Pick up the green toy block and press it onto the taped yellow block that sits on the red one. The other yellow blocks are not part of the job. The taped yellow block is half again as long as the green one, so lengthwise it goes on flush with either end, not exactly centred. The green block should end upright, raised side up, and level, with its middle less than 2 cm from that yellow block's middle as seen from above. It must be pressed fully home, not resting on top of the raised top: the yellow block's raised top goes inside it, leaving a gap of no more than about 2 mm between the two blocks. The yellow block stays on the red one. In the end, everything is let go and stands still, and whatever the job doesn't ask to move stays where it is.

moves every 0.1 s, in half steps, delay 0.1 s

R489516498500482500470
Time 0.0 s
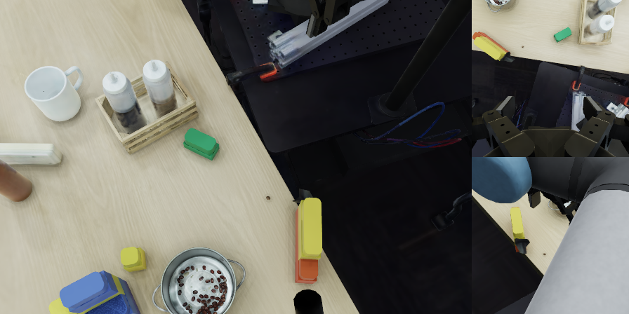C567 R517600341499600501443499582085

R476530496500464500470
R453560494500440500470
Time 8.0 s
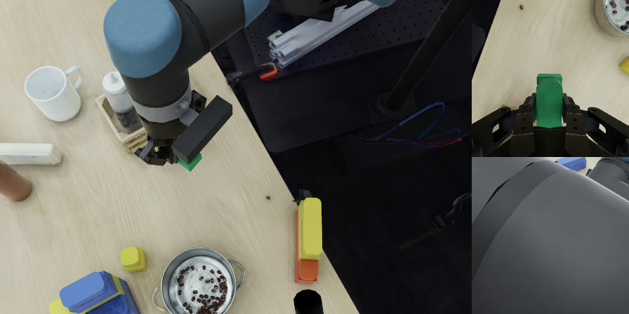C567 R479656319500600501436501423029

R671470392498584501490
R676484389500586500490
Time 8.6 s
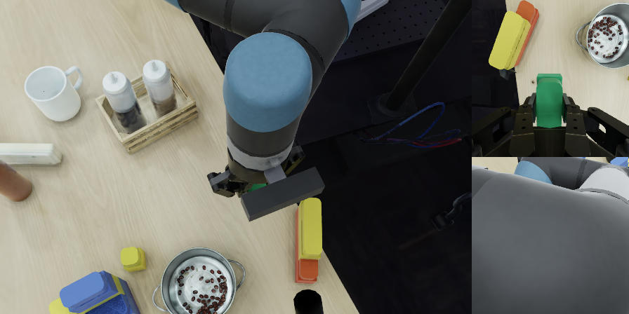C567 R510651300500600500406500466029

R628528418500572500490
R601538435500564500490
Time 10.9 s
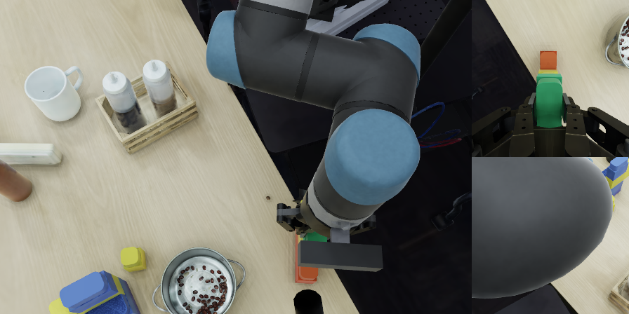C567 R530660287499600500400499506029

R503530505
R503528505
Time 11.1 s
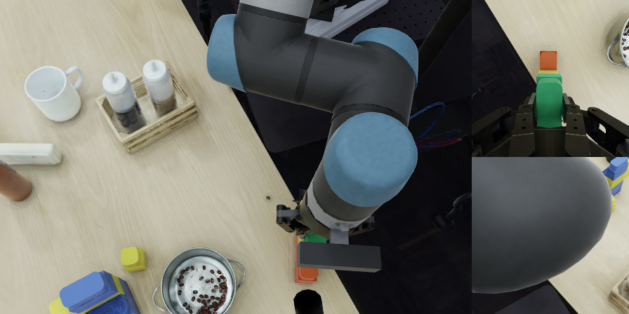C567 R530661287499600500400499506029

R503526505
R503522505
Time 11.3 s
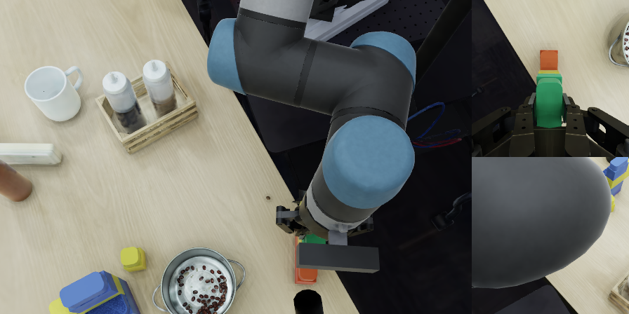C567 R530663287499600499400499506029

R503520505
R503516505
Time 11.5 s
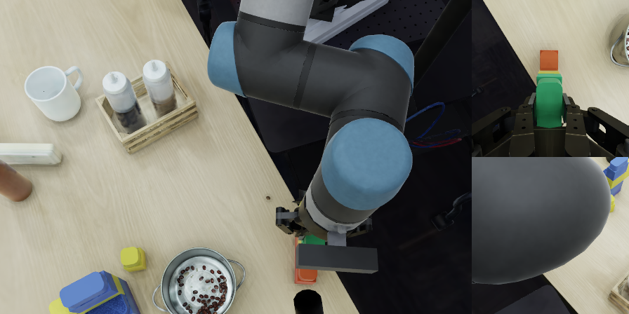C567 R530664287499600499400499506029

R503514505
R503510505
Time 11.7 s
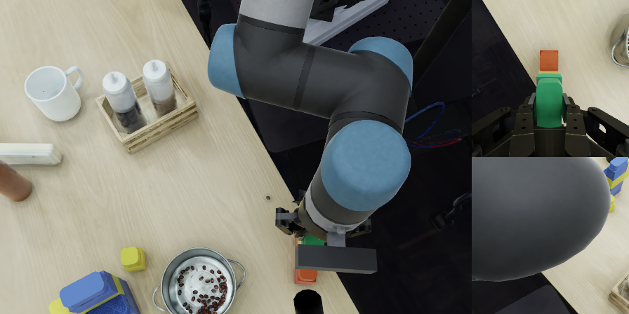C567 R530665287499600499400499506029

R503508505
R503506505
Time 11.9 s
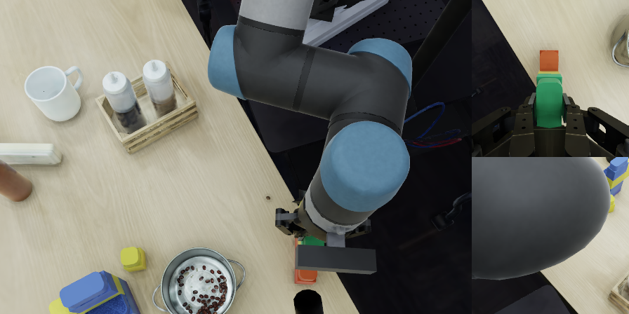C567 R530665287499600499400499506029

R503504505
R503504505
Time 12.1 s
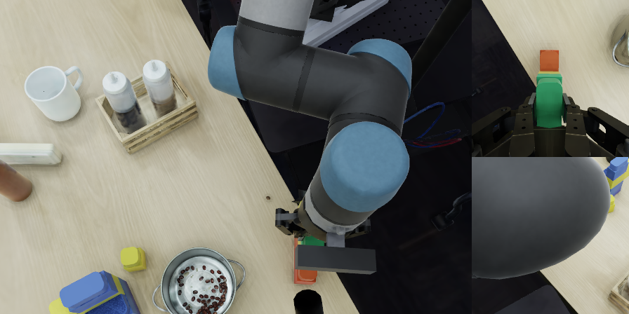C567 R530666287499600500400499506029

R502502503
hold
